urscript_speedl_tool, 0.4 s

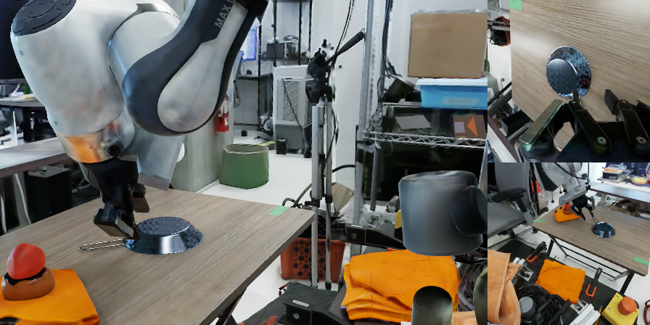R -158 251 677, 9 83 55, -12 56 -82, 45. Camera 320, 0 23 97, 100 0 0

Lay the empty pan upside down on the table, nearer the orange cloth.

speedl(in_tool([-0.001, -0.046, -0.087, -0.32, 0.00, 0.01]), a=5)
rq_move(124)
